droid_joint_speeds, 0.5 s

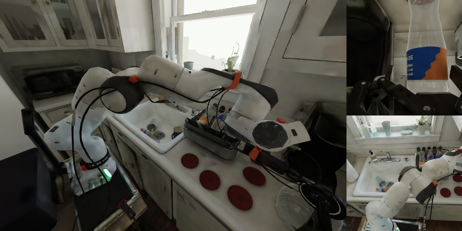R joints -53 41 3 -76 69 140 -94, 619 -611 173, 84 -6 -53, 7 100 -1, 85. Camera 0 -594 563, 58 61 -54, 73 -69 0

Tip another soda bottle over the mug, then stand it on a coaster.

[0.14, -0.38, -0.14, -0.25, -0.58, -0.21, 0.48, 0.08]
